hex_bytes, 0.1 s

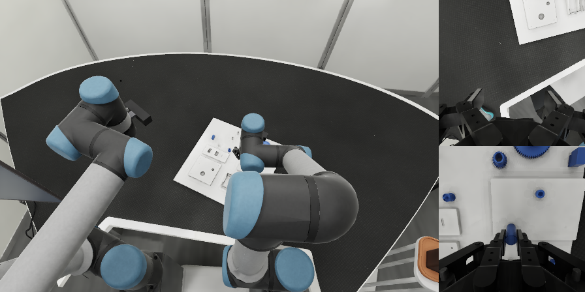R 101 984 507, 0 100 -1, 89 0 -45, 15. L -286 724 417, 0 100 0, 74 0 -68, 85. Camera 1051, -1 86 52, 100 2 0

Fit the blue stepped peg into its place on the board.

8008007C1800800800FF0800800800800800800005
